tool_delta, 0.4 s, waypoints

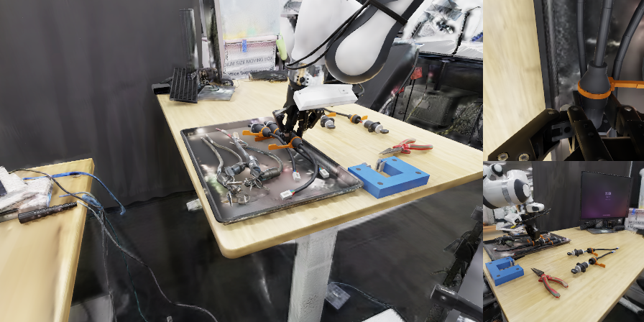R 133 301 670, -6 98 20, -95 0 -30, 29. Camera 346, -1 48 88, 100 3 0

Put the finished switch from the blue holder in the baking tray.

R499500503501500500471
